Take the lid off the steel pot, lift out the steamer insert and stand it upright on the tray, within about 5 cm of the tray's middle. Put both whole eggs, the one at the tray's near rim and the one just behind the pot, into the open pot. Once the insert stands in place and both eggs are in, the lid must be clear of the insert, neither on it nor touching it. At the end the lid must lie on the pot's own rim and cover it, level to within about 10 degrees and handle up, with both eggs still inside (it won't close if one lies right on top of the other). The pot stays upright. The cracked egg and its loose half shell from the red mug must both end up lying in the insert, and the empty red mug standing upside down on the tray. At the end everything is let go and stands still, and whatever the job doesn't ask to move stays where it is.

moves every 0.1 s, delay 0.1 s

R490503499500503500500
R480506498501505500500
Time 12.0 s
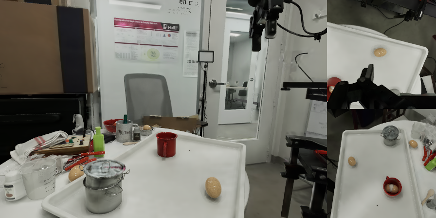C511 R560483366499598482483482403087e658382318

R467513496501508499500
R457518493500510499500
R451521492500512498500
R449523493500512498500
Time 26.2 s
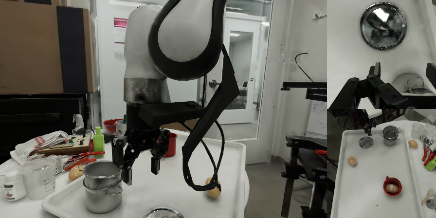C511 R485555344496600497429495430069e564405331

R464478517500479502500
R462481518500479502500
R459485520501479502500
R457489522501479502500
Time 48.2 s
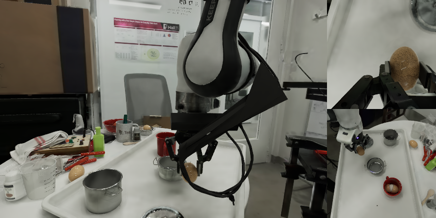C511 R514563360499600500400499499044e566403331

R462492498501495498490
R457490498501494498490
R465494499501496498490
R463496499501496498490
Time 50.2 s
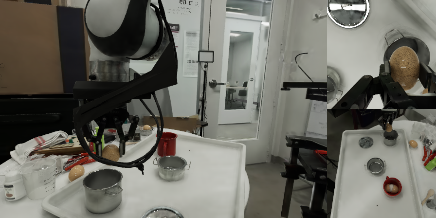C511 R467549353498600498403498475044e558413325

R488516507503499498490
R488516507503499498490
R489516507502499497490
R491515507502499497490
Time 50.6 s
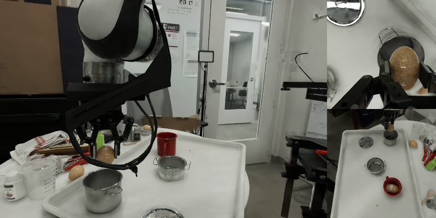C511 R464549353498600498404498474044e557415325

R494515508502499497490
R496514509502500498490
R498514509502500498490
R499513509502500498490
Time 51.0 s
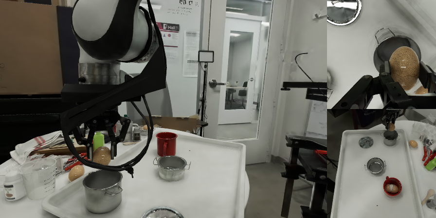C511 R462550353498600498404498473044e556417325

R499513509502500498490
R499512507
R499509503
R498505500
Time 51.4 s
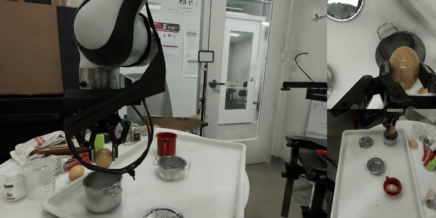C511 R463553355500600500404500472044e555419326

R499501498
R499498497
R500497498
R501497499
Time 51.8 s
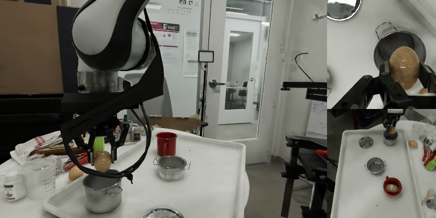C511 R462554355500600500404500473044e554420326

R502498500
R503498500
R503498500
R503498500
R502498499
R502498499
R502498499
R502499499
R502499499
R502499499
R502499499
hold
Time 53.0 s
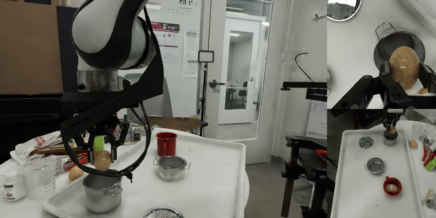C511 R462553355500600500404500473044e554420326

hold
R498506500
R495513500
R494522501
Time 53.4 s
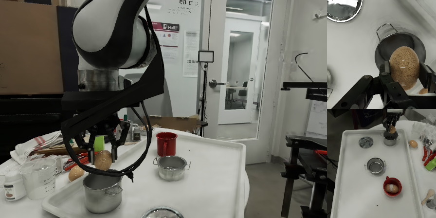C511 R462553354501600500404500473044e554420326

R493530502
R491536504
R488537505
R486531505
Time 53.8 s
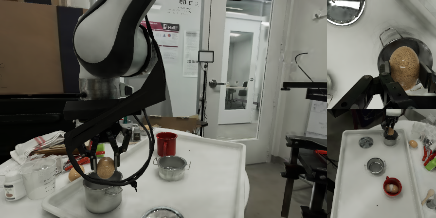C511 R464558354503600499404502473044e553422326

R486528504
R486525504
R486523503
R486521503
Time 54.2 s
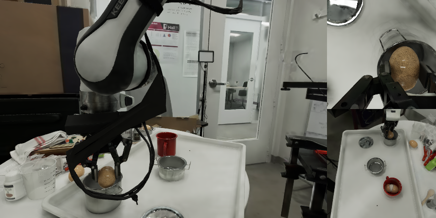C511 R464565354503600500404503472044e551427327

R487520503
R488519503
R489520503
R490519503
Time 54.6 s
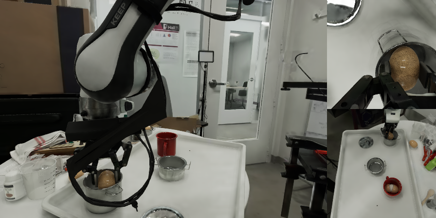C511 R464568354503600500404503472044e550429327

R489517503
R489514503
R488512503
R488510503
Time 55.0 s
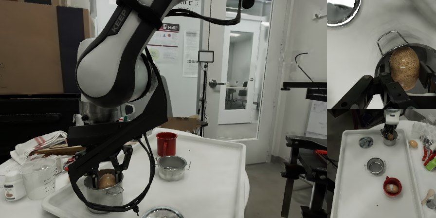C511 R464570354503600500404503472044e550430327

R488510503
R488510502
R490510502
R493508501
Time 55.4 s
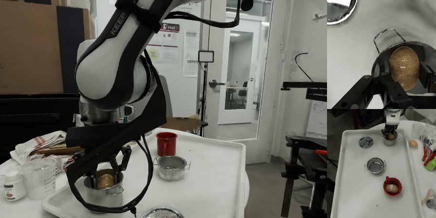C511 R463570355502600500404502473044e550431327

R496504500
R498501500
R499498499
R501497500
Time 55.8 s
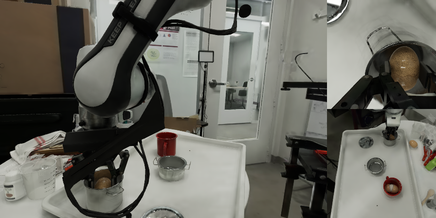C511 R461573355500600500404500473044e549434327

R502497500
R503498500
R503498500
R503498500
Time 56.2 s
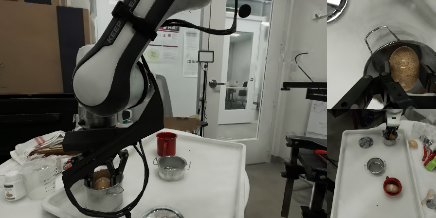C511 R461573355500600500404500473044e549434327

R503498500
R503498500
R503498500
R503498499
R503498499
R503498499
R502498499
R502498499
hold
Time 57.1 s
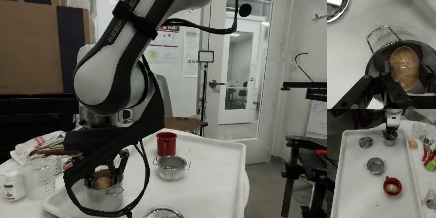C511 R461572355500600500404500473044e549433327

hold
R500500499500500499514
R500500499500500500508
R500500499500500500508
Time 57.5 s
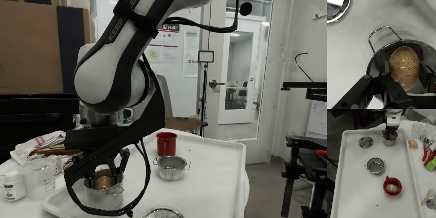C511 R462572355500600500404500473047e549433327

hold
R501489499
R503477499
R503463499
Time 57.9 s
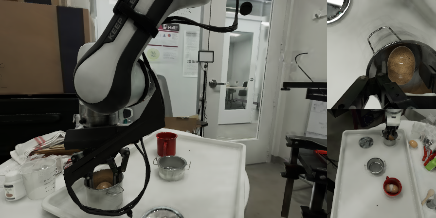C511 R461571355500600500404500473052e549432327

R504453500
R507457503501498499500
R510464506501497498500
R524482512502495498500
